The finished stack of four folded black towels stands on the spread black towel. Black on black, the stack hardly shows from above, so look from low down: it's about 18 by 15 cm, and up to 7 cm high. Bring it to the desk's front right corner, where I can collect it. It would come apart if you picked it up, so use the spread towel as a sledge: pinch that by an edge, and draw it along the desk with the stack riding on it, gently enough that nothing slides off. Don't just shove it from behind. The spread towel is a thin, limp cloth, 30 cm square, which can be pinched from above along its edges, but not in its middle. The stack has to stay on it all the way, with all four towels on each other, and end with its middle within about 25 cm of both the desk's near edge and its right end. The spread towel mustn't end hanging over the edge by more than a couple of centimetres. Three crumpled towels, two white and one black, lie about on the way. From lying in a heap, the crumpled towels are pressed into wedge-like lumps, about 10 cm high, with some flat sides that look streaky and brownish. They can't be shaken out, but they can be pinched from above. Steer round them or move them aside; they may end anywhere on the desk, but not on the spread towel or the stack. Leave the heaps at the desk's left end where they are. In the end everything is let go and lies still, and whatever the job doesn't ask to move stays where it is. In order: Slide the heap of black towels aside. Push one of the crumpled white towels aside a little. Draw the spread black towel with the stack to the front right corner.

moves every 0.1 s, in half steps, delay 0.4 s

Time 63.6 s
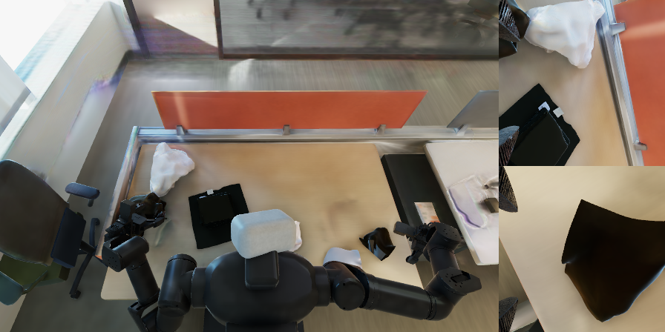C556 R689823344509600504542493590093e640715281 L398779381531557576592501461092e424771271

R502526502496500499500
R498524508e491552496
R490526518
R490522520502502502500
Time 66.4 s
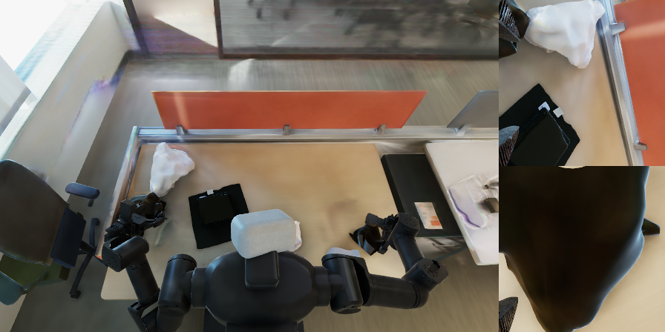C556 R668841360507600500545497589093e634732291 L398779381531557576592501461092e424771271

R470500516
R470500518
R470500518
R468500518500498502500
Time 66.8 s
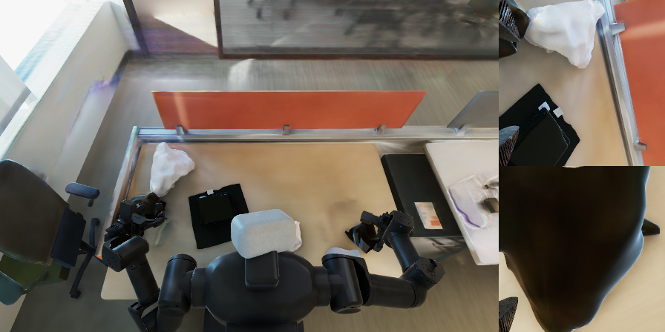C556 R663841363506600500544497590093e634734292 L398779381531557576592501461092e424771271

R470500518
R472500517
R472500515500498502500
R471498514
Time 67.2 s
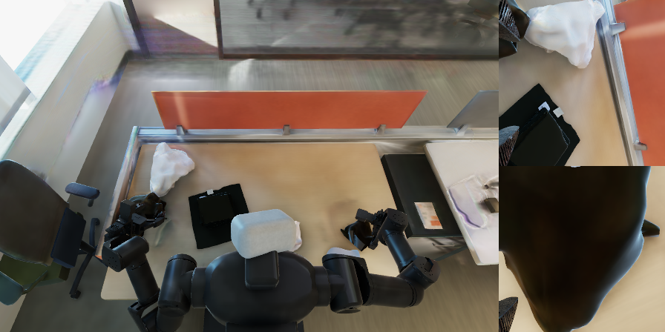C556 R658841365506600499544498590093e633735293 L398779381531557576592501461092e424771271

R468498516502496502500
R466500516
R469500512500496502500
R467500514
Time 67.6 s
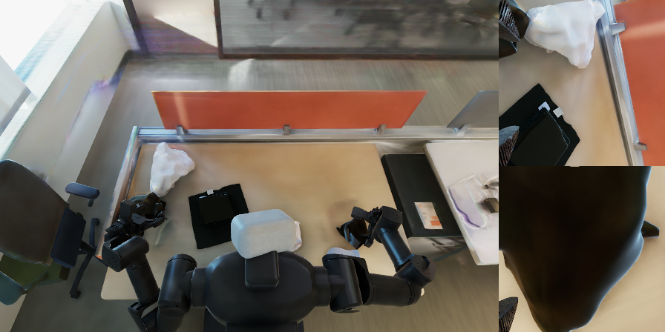C556 R653841368505600499543499590093e632737295 L398779381531557576592501461092e424771271

R469498514
R471500514500496502500
R471500512500494502500
R469500510502494500500
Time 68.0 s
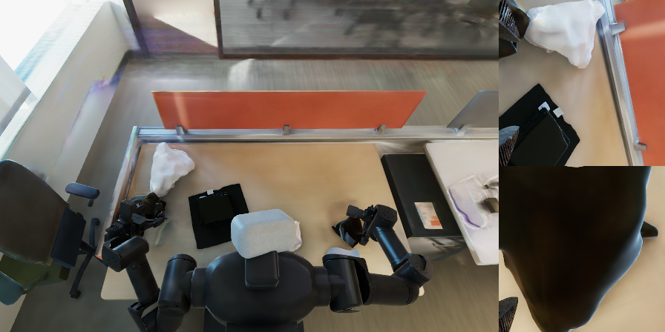C556 R647841370504600499541499591093e631738295 L398779381531557576592501461092e424771271

R468500508502494500500
R466500505500494502500
R466500505500494502500
R467498510500494502500e490516500
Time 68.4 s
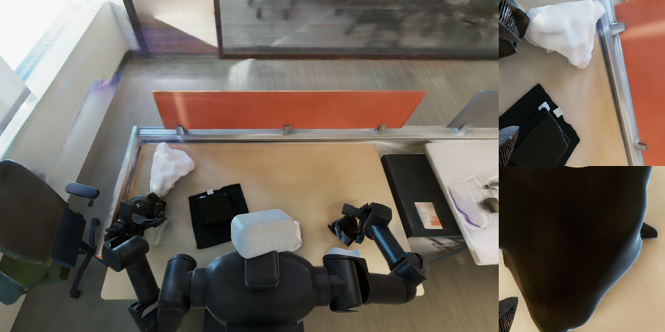C556 R641841373503600499539499592093e630740297 L398779381531557576592501461092e424771271

R467500510500494500500e490516500
R469500510502494502500
R470500506502492502500
R468498506502492500500
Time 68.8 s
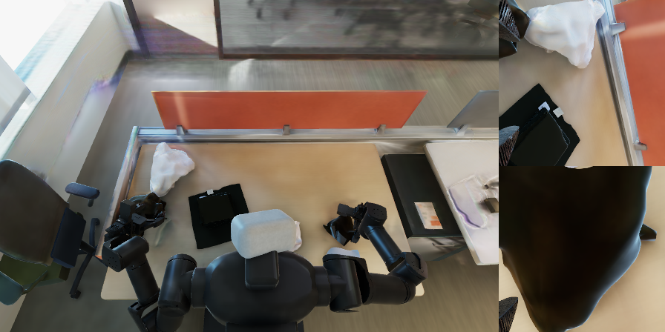C556 R636841373503600499535500594093e629741297 L398779381531557576592501461092e424771271

R465500503500492500500
R465500501500492502500
R467500503500492502500
R468498506500492502500
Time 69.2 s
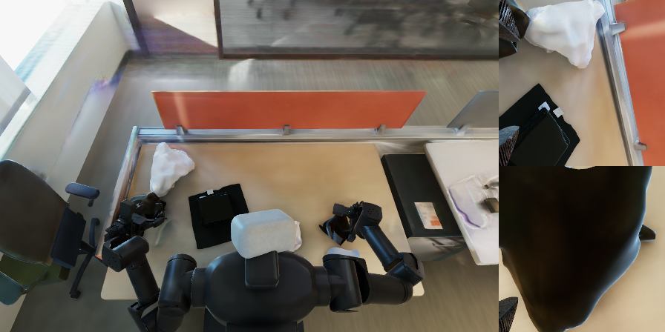C556 R630841375502600500531500595093e628742297 L398779381531557576592501461092e424771271

R464500505502492502500
R468498506502492500500
R479500502500488500500
R487498502500484502500
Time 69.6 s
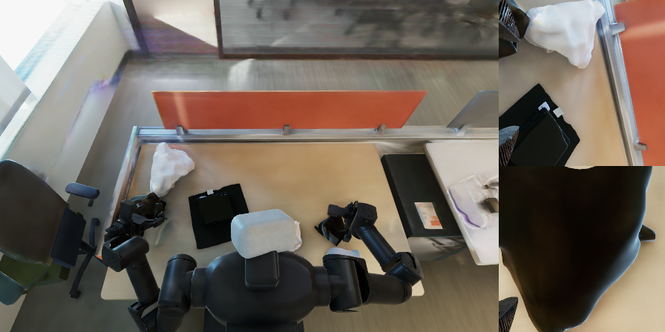C556 R624841375501600499526500596093e627743297 L398779381531557576592501461092e424771271

R510496502502490502500
R529498500
R535500497
R533498499
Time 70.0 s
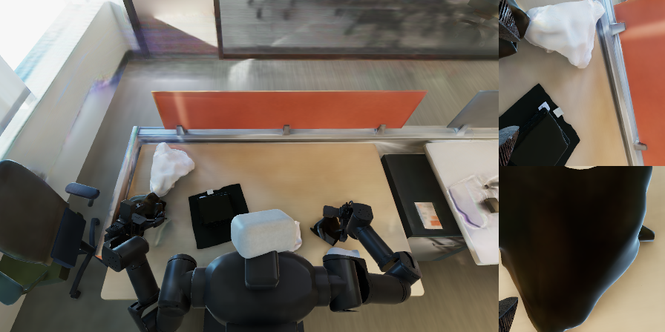C556 R619842375500600500519500598093e627744297 L398779381531557576592501461092e424771271

R531498498
R533498499
R533500499
R531498500
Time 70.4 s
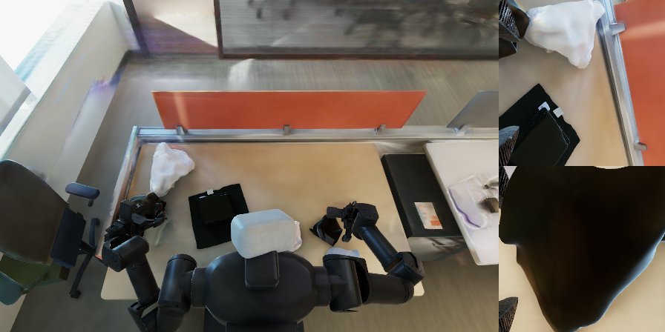C556 R624841375499600500516500599093e629741297 L398779381531557576592501461092e424771271

R529498498
R529496498
R532498494
R532498494
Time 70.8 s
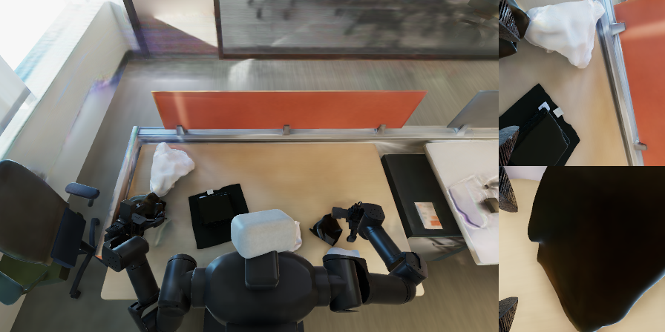C556 R629841375499600500516500599092e630740296 L398779381531557576592501461092e424771271

R532498494
R532498494
R532498492
R528500493
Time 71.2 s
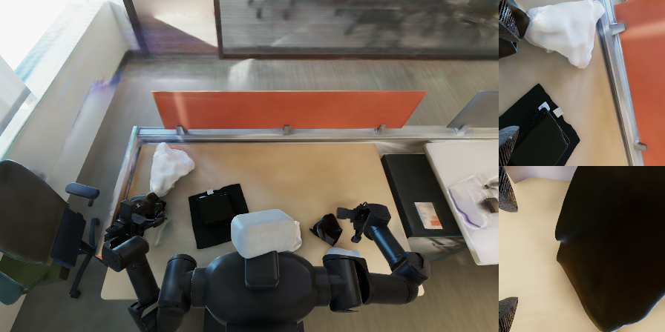C556 R635841374499600500516500599092e631738296 L398779381531557576592501461092e424771271

R521500486e502498490
R513500478500498500500
R512500472
R510498471500498502500
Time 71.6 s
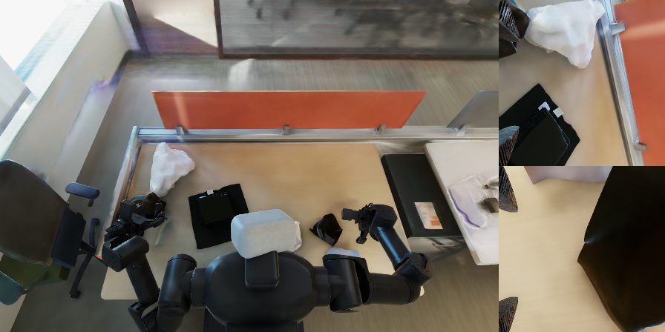C556 R641841372499600500516500599092e632737296 L398779381531557576592501461092e424771271

R512498472
R511500474500498500500
R510500473500496500500
R507500477
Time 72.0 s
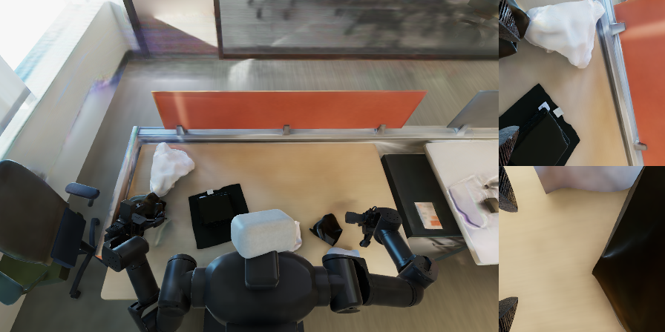C556 R644841368499600500515500599092e633735293 L398779381531557576592501461092e424771271

R505500476
R499500473500498502500
R498500469
R498500469500498502500
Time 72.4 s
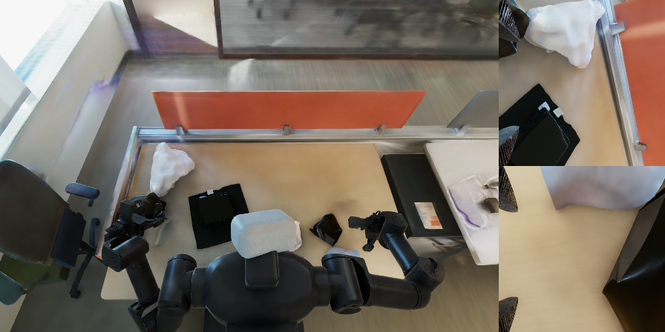C556 R646841363498600500514500599092e635730290 L398779381531557576592501461092e424771271

R498500469
R499500467500496502500
R499500467
R498502469e506478491
